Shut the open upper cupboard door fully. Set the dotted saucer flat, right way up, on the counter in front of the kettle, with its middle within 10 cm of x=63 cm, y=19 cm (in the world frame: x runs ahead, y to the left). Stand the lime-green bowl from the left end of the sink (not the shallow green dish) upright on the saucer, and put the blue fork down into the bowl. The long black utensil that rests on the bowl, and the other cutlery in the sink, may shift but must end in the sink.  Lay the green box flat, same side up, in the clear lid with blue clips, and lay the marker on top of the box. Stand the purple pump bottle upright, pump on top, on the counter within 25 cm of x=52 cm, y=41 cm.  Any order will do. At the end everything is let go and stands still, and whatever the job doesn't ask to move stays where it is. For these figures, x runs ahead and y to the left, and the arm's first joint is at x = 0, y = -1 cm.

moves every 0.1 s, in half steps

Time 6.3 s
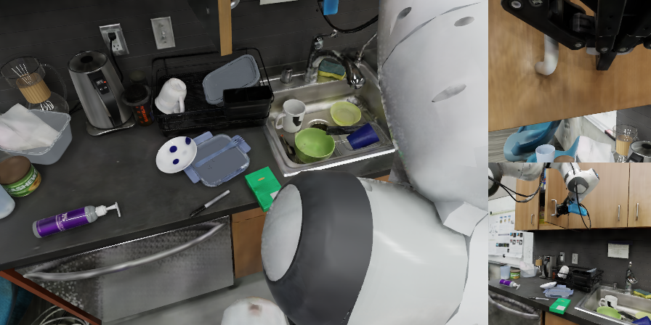C552 R487559388412548503496500400001e531558272

R452536500499516493500e432470454
R446540503499520496500
R459542508499518499500
R445538501499522501500
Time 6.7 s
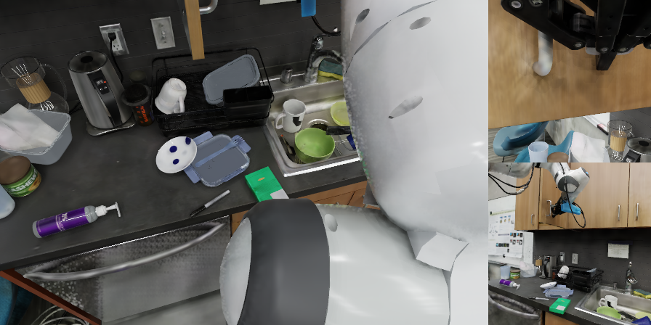C552 R478560386415551510490501401001e525555264

R463536501497518503500
R448532496497520503500
R431532492496522504500
R415536493497526503500
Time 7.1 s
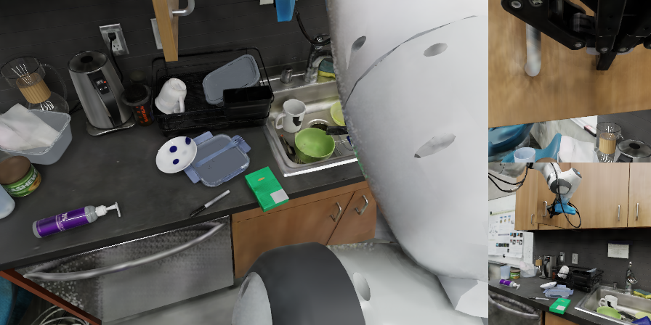C552 R470559386416551518480502402001e527554258

R434538492497520503500
R429542496496522501500
R430544506494524500500
R421548514494528500500
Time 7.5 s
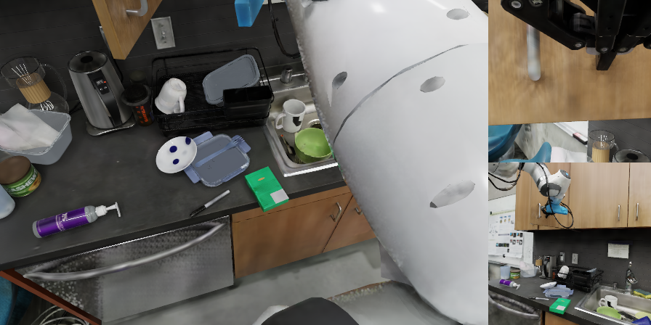C552 R458557386416548526472501404001e528554253

R444552513495522497500
R444556521495524497500
R442556531495528497500
R433556539495530497500
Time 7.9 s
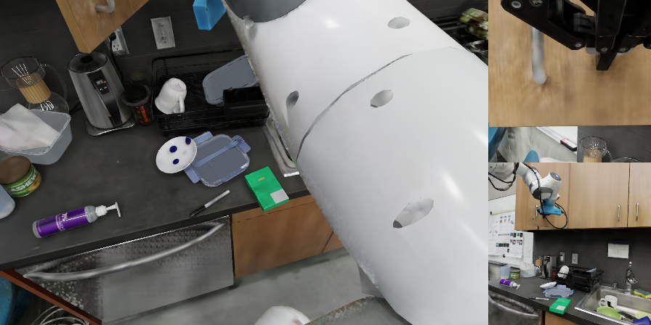C552 R446557387418547534462501407001e526554252

R452558533495524494500
R450562543493526493500
R449562560493528493500
R441564572493532493500
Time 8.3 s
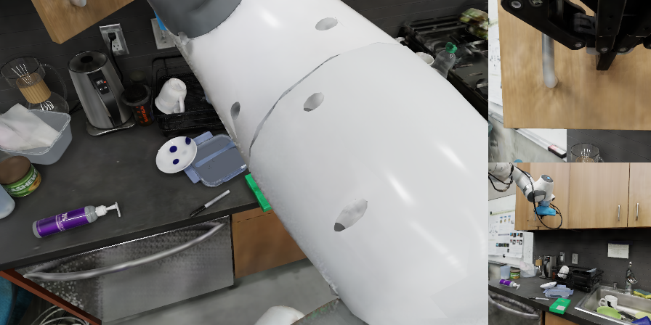C552 R436556390421546541454500411001e523553252

R458566564493526493500
R458566573493528490500
R459560586495530491500
R451556598495534491500
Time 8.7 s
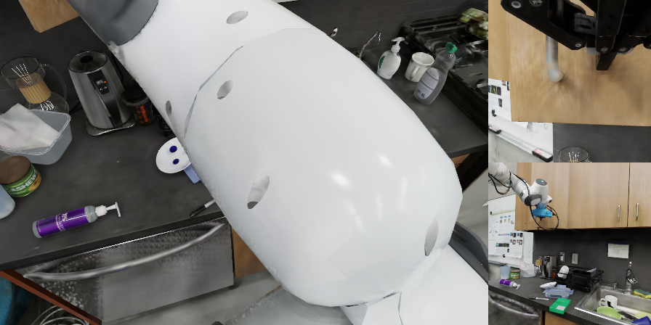C552 R427557395426546549445500417001e516552256

R467556586495526491500
R467558595495528491500
R469556606493530493500
R470556610493532493500
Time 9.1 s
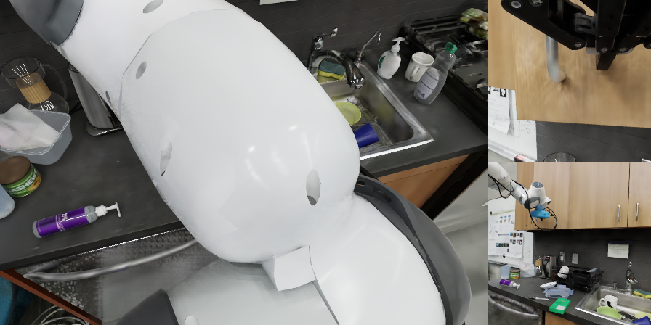C552 R420557403431547556437499423001e508552261

R473556610495532491500
R480558607496530493500
R486558598496528493500
R497558586496524493500
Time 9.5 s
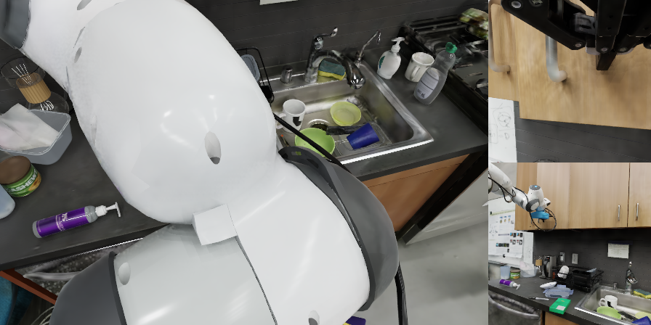C552 R414557411438547562429499430001e500553267

R504558577496520493500
R509556570495518494500
R511556566495516494500
R512556562496514493500
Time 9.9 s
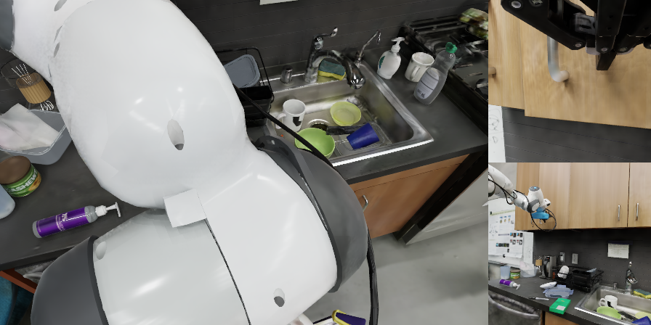C552 R412557416441548565425499433001e496554270

R512558562496512493500
R514560560496510493500
R515562562496508493500
R517562558496508493500
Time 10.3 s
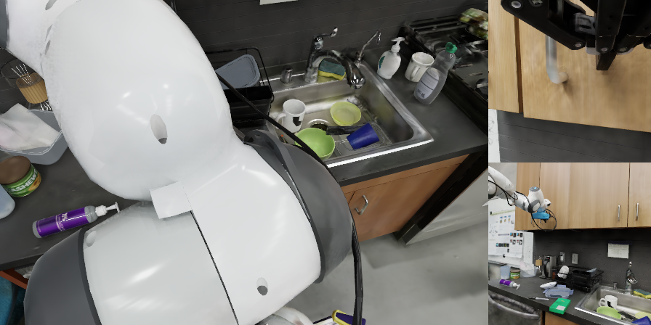C552 R411556418442547566424499435001e494554271

R517562552495508494500
R517562546495506494500
R518562543493506495500
R519562542493506495500
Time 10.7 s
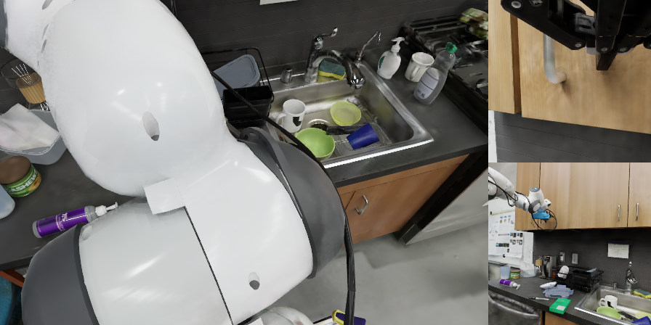C552 R411557420443548567424500435001e493555272

R521562541493506495500
R516556536495506497500
R509540525
R502522514
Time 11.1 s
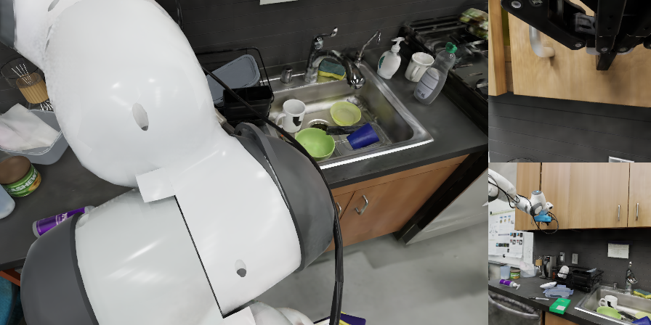C552 R413563423445550567422499437001e492556274

R502512509
R502510509
R502510509
R502510509
R502510509
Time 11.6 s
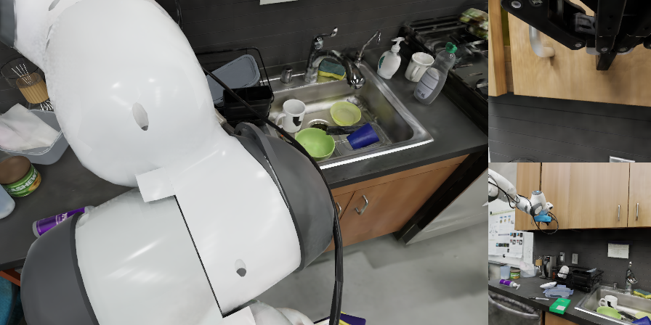C552 R413563423445550567422498437001e492556274

R502510509
R502510509
R502510509
R502510509
R502510509
R508518479500502497500
R513524451497502497500
R516528437496504498500
R514546417486508502540
R514558402477512507540
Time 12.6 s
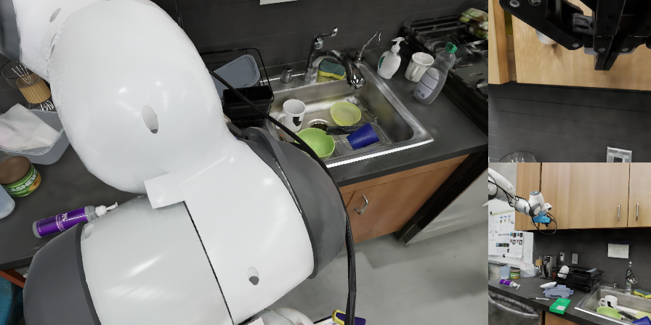C552 R414567420448553567420497440009e494555272

R511562401473514508540
R506574405468518510540
R502584412461522511540
R504570429470516508540
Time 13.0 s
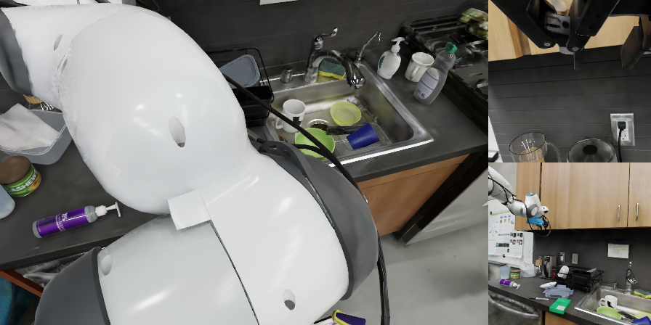C552 R413576411451560563415484449046e498553267

R504574432467518508540
R506578432464522508540
R507564439470518505530
R506568435467518505521
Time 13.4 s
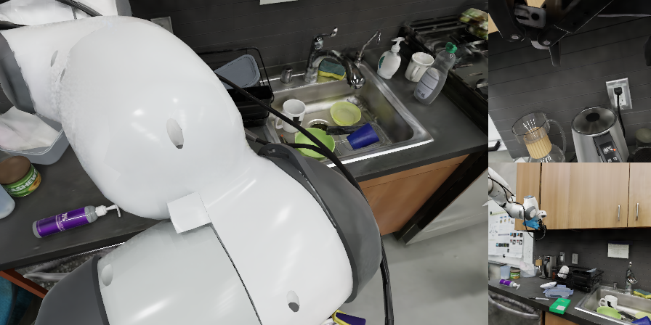C552 R411586407454567558412473461082e498553267

R506574432463520507512
R507560439470516505500
R506566438467518505500
R505574434463522507500
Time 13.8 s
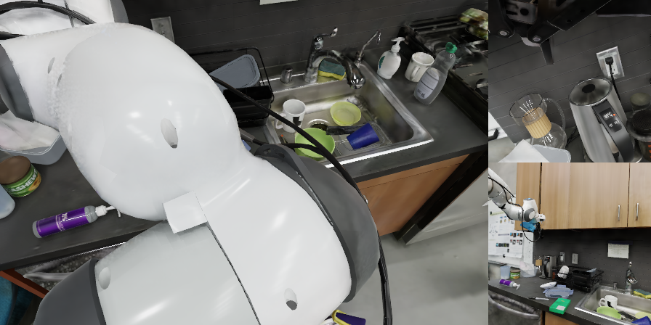C552 R410596402456574551410464475089e498553266

R506560441470518505500
R505566439467520505500
R502574436464522508500
R503562444468518507500
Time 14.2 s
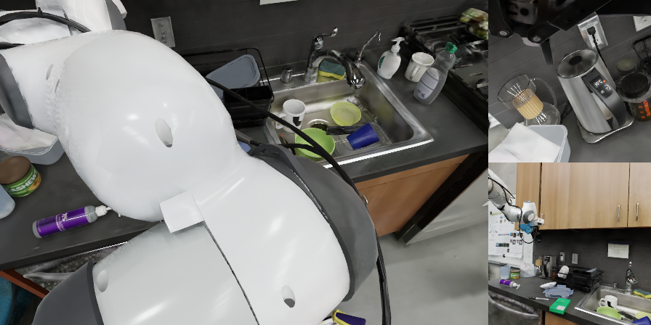C552 R410605397458580544410458490089e498553266

R499568442467520508500
R495576440463522509500
R494562446468518507500
R493570444466518510500
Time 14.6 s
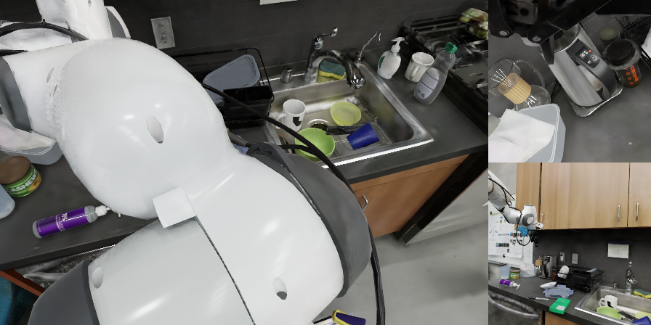C552 R409614392459584536411454506089e497553267

R491576439461522511500
R494562446467518508500
R495568443466520507500
R491574439463522509500
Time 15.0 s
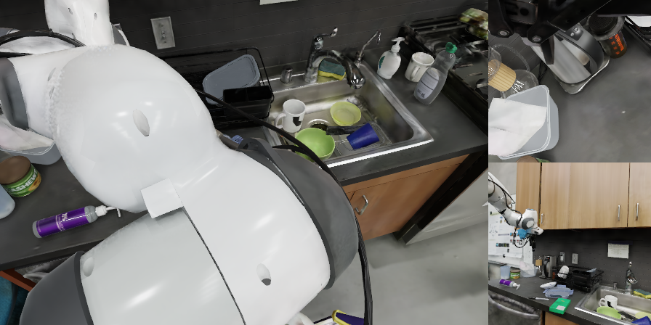C552 R408624388458587526415452522089e495554268

R493560444468518507500
R493566442467520508500
R492572437463522509500
R495558443467518508500
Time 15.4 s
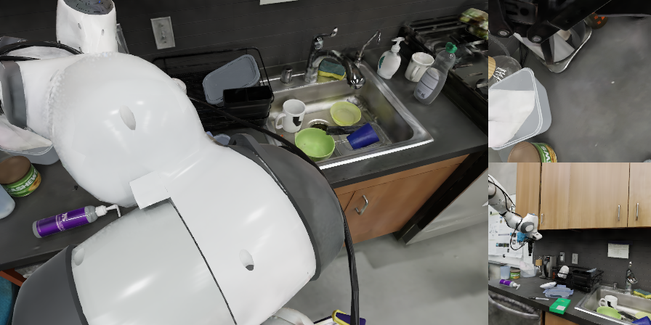C552 R406633383456588517420453538089e493554270

R495566443464520508500
R495572440461522508500
R497558446468518507500
R497564443466520507500
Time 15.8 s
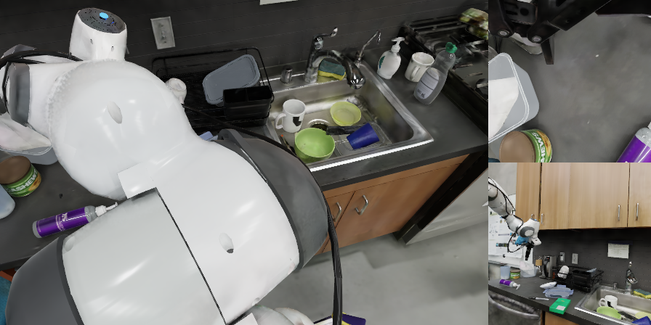C552 R404643378453588507427456552089e491555272

R493570439461522508500
R497556446467518505500
R497564443466520507500
R495570440461524508500
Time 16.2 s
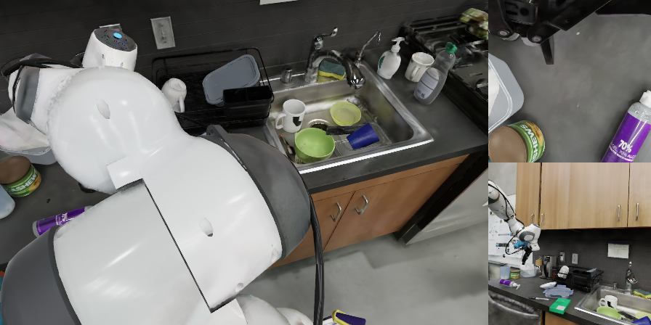C552 R403652374449586499434462565089e488557275

R499554445467520505500
R499562442464520505500
R496566439461522508500
R497552446467518508500
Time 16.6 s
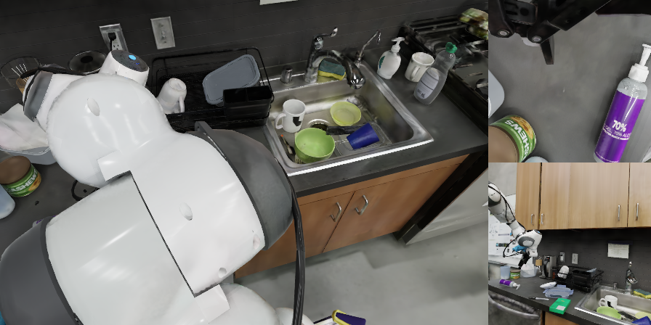C552 R401662369445583490443471577089e485558277

R499562445464520505500
R500564443463522507500
R501552448467518505500e501506513
R503550449469518504500e502506514
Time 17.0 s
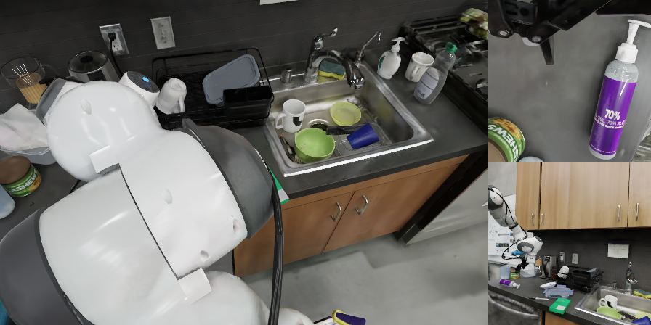C552 R399671364441579484451481585089e482560281

R503542452470516505500
R501536453470516505500
R502532455474514504500
R504526459479510503500
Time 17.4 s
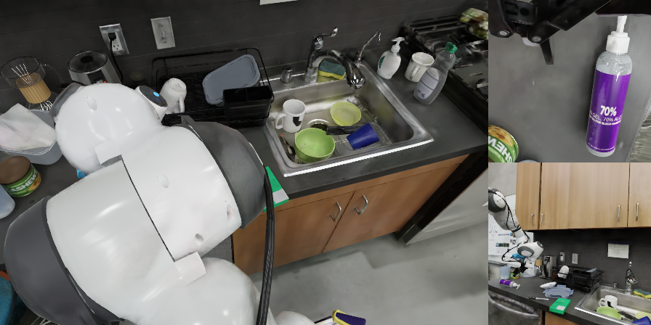C552 R399677361437575480458489590089e481562284

R505520461482510500500
R505516461483508502500
R505512461484508501500
R506512462484506501500
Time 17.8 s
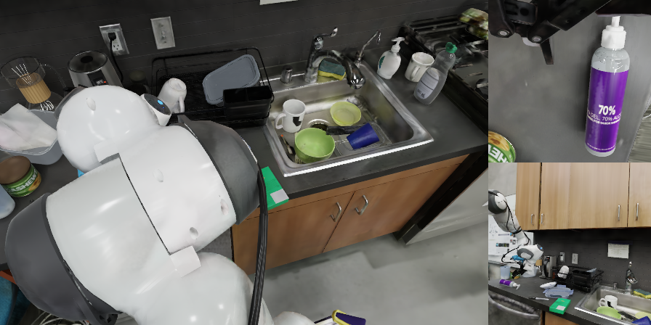C552 R398681360435573478462493592089e480563285

R506512462484506501500
R506512465484506501500
R507508466487506501500
R509504468489504499500
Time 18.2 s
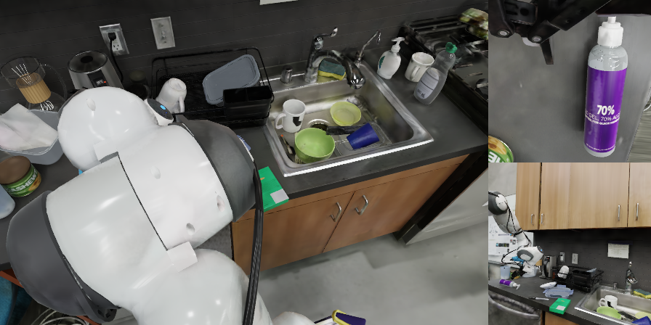C552 R398683359434571477464496593089e479564286

R509498471492502500500
R509496471492502500500
R509494471493502498500
R509494471493502498500
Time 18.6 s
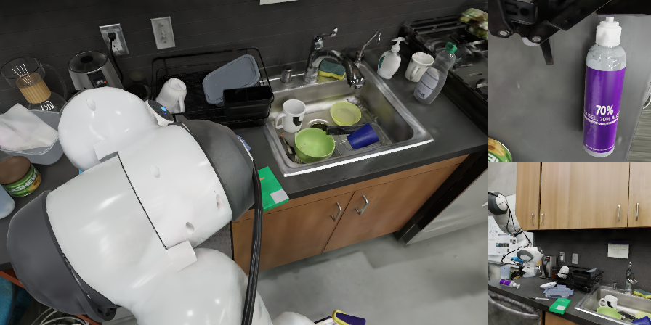C552 R398683358434571476464498593089e479564287

R508494474
R508492479
R508488485
R506490492
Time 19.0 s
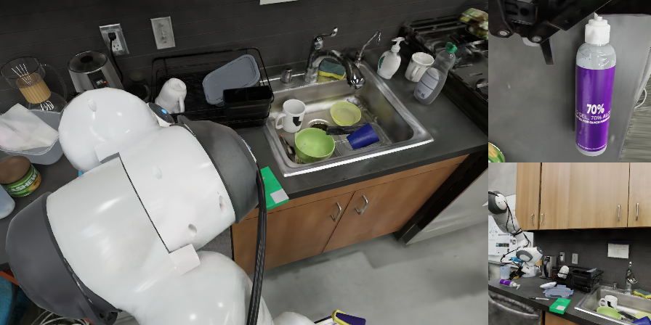C552 R398683355434570475465500594089e480563286

R504492496
hold
hold
R501506501
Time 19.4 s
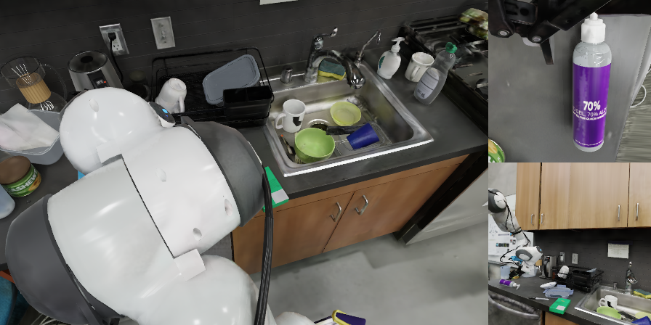C552 R399682355433570475465500594089e481562284

R500506503
R501506504
R501506504
R498506504
R498504504
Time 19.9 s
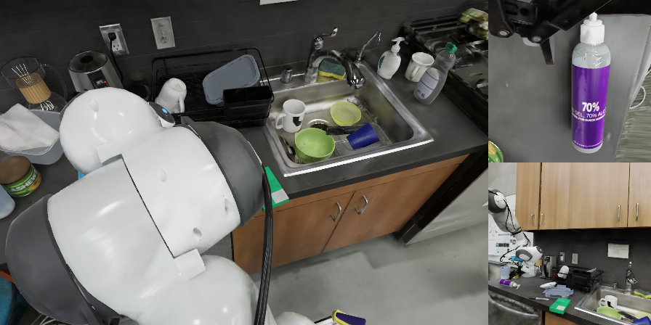C552 R399682354434571475465500594089e480563285

R498504504
R498504504
R479524500
R459546494
R447556492
R437560492
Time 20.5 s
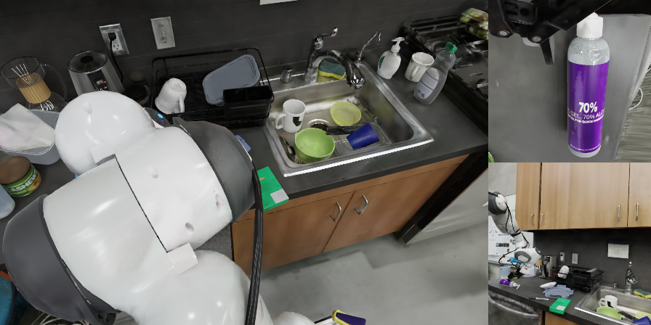C552 R396687352435571473464502593089e478564286

R434562495
R432560496
R439552501505500506500
R446546503505500506500
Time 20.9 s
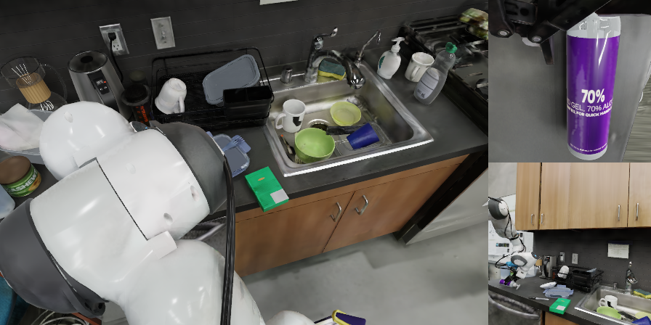C552 R388695349435571473464503593089e472568289

R459534508505502506500
R468524510507502505500
R477512513507502505460
R481504512507500505460
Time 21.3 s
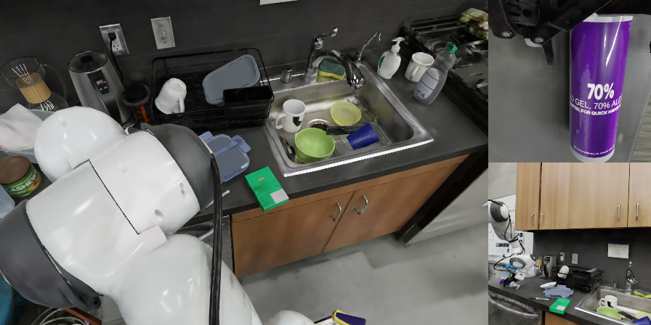C552 R386698348435571473464503593081e470571290

R484502512507500505460
R485502511507502505460
R487504509507502505460
R487504509505502506460
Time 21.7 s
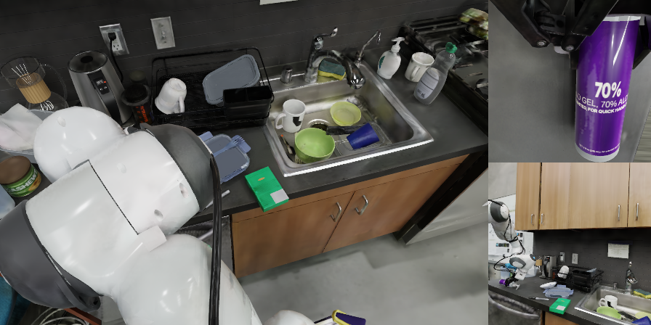C552 R385698349435571474465502594048e470571290

R488504505504500504460
R493504504503500503460
R496504504501500501460
R497504503
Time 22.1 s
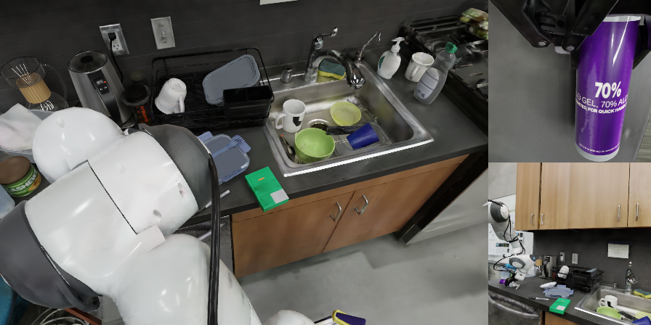C552 R384698350433570475465500594047e469571290

R499506501
R500504500
R501504501
R501470501
R503434500
R503410500
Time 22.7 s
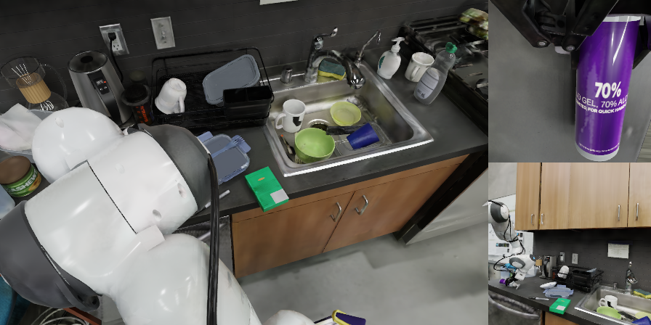C552 R383697350433570475465499594047e469571290

R503388497
R507398493
R512420489
R516446485
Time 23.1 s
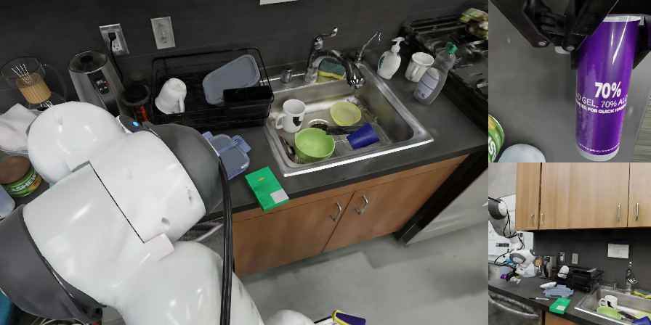C552 R381688352433570477465497594047e472568288

R521464481495500497490
R522470480493500495490
R519470480493500495490
R517468482493500498490
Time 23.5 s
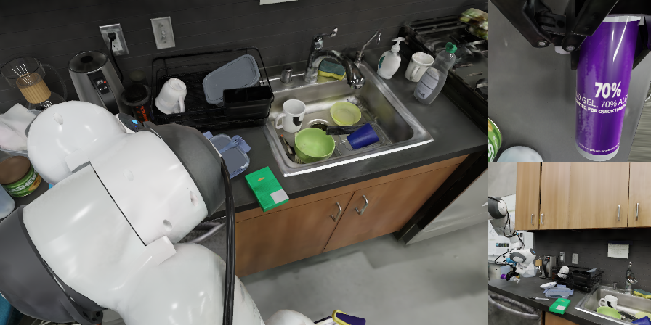C552 R382687351434571476465499594047e473567287

R511470485
R508480490
R505490493
R501500499
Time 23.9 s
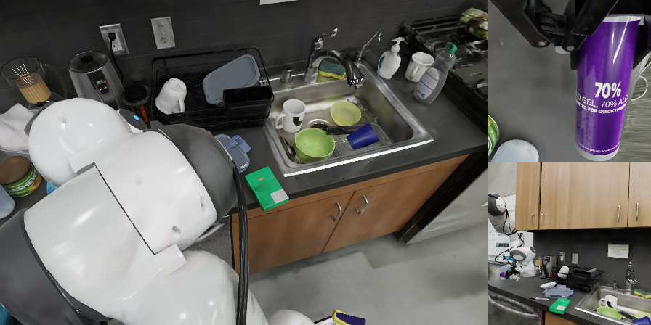C552 R384683350434570475465500594047e475565285

R499506501
R497508503
R496506504
R496506504
R495506507
R495506507
R495506507
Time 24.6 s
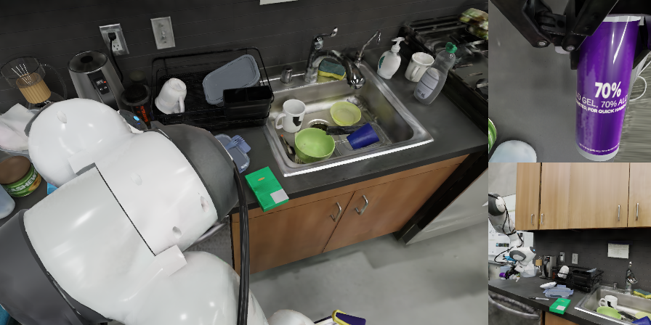C552 R384683349434570475465501594047e475565284

R495504507
R495502507
R495500507
R495500507
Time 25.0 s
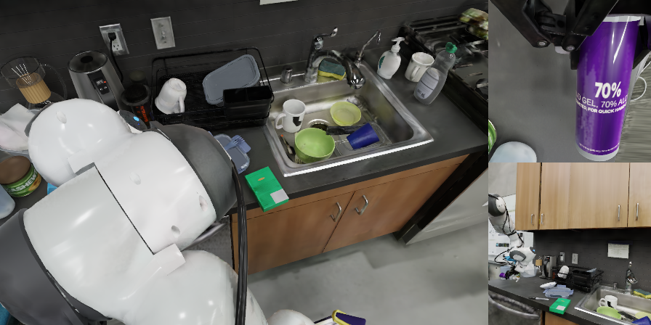C552 R384684349434571475465501594047e475565285

R497500505
hold
hold
hold
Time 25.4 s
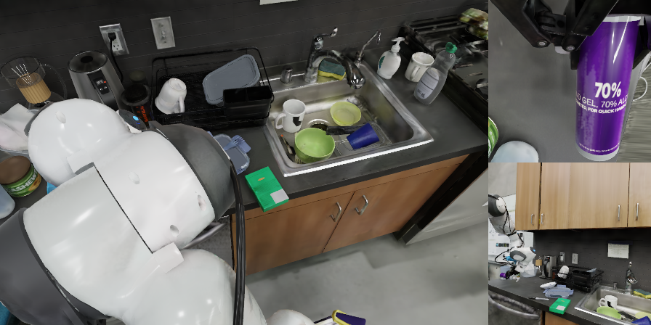C552 R384684350434571475465501594047e474565285

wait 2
R494494514510492493490
R489488529521486487490
R479482546529480479490
R472478555535480474490
